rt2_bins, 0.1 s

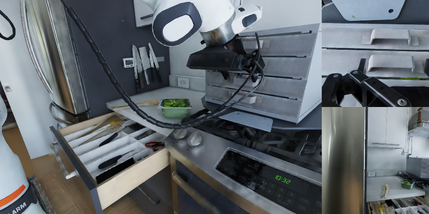R 609 -311 228, 63 -11 -77, 15 99 -1, 88. Camera 60 -500 339, 66 67 -33, 69 -72 -7

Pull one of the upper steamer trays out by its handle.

0 129 128 144 130 136 128 0
